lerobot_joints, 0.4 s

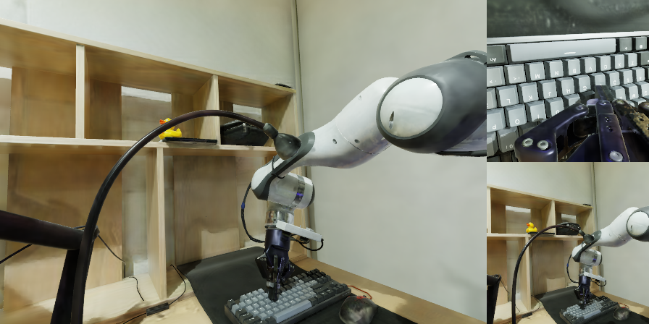R joints -14 62 2 -57 19 101 -15, 696 -66 53, -22 41 -88, 15 91 39, 0. Camera 239 328 370, 82 -57 7, -57 -82 -5
{"j1.pos": -13.8, "j2.pos": 62.1, "j3.pos": 1.7, "j4.pos": -57.4, "j5.pos": 19.0, "j6.pos": 100.5, "j7.pos": -14.9, "grip.pos": 0}

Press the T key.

{"j1.pos": -13.7, "j2.pos": 62.3, "j3.pos": 1.4, "j4.pos": -55.9, "j5.pos": 18.7, "j6.pos": 99.4, "j7.pos": -14.0, "grip.pos": 0}
